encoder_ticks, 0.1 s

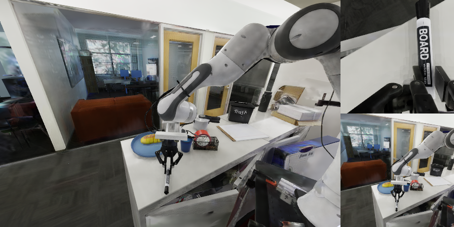R joints 0 36 6 -109 32 126 41, 549 156 33, -27 48 -84, 87 49 0, 16. Camera 323 506 500, 49 -78 -39, -84 -55 3
2043,2457,2120,813,2416,3481,2514,16

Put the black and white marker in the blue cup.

2111,2339,2055,740,2320,3499,2679,0
